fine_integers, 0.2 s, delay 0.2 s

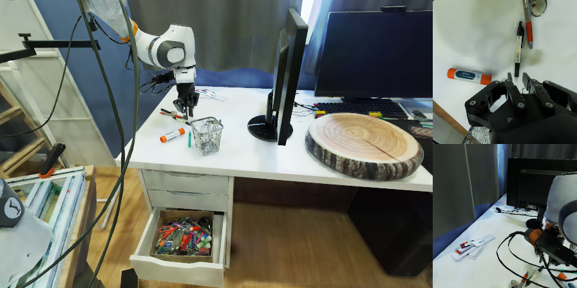R 433 521 52, -1 -1 -100, 80 60 -2, 28. Camera 311 -322 500, 23 78 -58, 96 -29 0
43334,52148,5241,-14100,-28035,271,2834

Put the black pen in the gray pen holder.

43711,52553,2003,-14189,-28086,28,2798
